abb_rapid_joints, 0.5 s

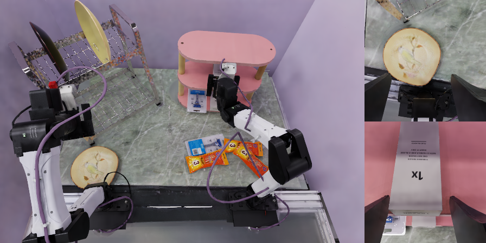R joints 24 91 60 14 28 7, 460 -181 217, 96 -8 -25, -8 -100 2, 76. L joints 9 57 90 -84 -1 0, 174 337 316, 62 11 -78, 17 -99 0, 77. Camera -172 13 941, 52 -2 -85, -1 -100 2
T_ROB_R: MoveAbsJ [24.0,90.7,59.9,14.0,28.2,6.5], vmax, fine, tool0;
T_ROB_R: g_MoveTo 76.2;
T_ROB_L: MoveAbsJ [8.8,57.3,90.2,-84.2,-0.7,-0.3], vmax, fine, tool0;
T_ROB_L: g_MoveTo 77.1;

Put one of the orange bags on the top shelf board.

T_ROB_R: MoveAbsJ [29.6,75.5,53.8,5.7,31.4,6.6], vmax, fine, tool0;
T_ROB_R: g_MoveTo 76.6;
T_ROB_L: g_MoveTo 77.4;
